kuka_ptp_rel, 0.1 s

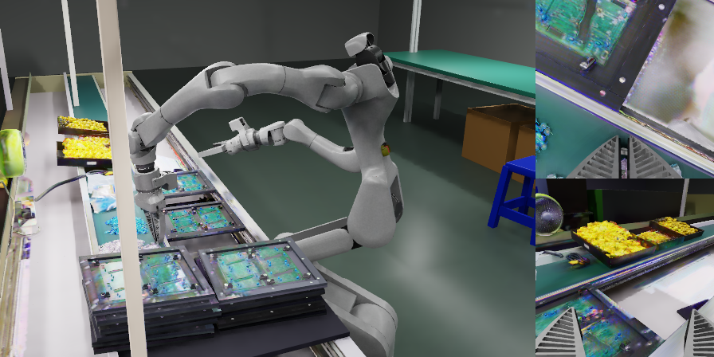R joints -78 0 1 -125 0 -46 -1, 512 -250 108, 94 -4 -33, -4 -100 2, 118. L joints -42 46 153 -71 -30 -18 -54, 376 370 12, -4 -10 -99, -93 37 0, 7. Base. Camera -531 1759 806, 34 -88 -34, -93 -36 0

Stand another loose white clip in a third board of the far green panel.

L: PTP_REL {A1 -0.31, A2 0.03, A3 0.00, A4 -0.22, A5 0.01, A6 0.00, A7 0.00}
L: GRIP(0.0)
